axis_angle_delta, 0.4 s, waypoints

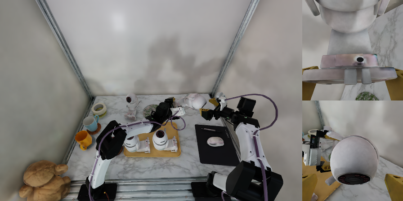R 349 -304 308, 73 63 -26, 66 -75 4, 93. L 435 -160 213, 73 -64 -22, -52 -33 -79, 88. Camera -116 -2 841, 69 1 -72, -1 -100 -2

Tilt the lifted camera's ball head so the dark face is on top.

right position: 2.1 0.9 -0.7; rotation: 0.84 0.54 0.03 0.3; gripper: 9.3
left position: 0.0 0.0 -0.6; rotation: 0.59 0.61 0.53 0.9; gripper: 4.7
